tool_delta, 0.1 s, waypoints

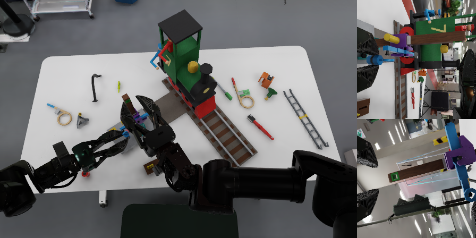R -140 574 297, -57 -4 82, -79 -25 -56, 39. L -192 747 249, 80 24 56, 57 2 -82, 17. Camera 856, -1 92 39, 100 1 0

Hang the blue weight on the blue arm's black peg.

R500499500500500500501 L499498500499498500483
